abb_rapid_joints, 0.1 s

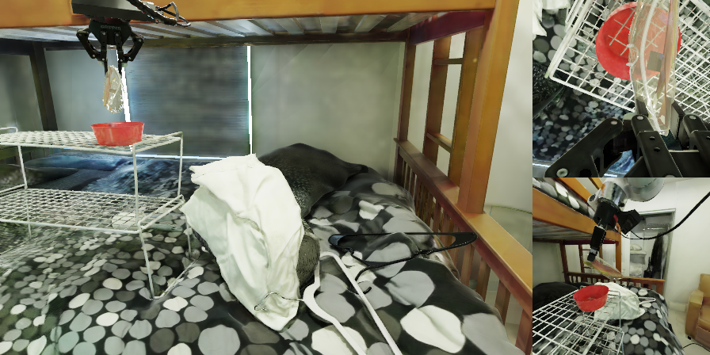R joints 43 -5 -6 -105 17 116 -41, 446 414 507, 3 38 -92, -96 28 8, 25. Camera 222 -485 515, 56 77 -29, 81 -59 -1
MoveAbsJ [43.0,-5.1,-5.7,-105.0,17.3,115.5,-41.4], vmax, fine, tool0;
g_MoveTo 24.5;

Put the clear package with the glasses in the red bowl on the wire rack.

MoveAbsJ [43.3,-4.2,-5.6,-102.7,19.0,117.0,-42.3], vmax, fine, tool0;
g_MoveTo 0.6;
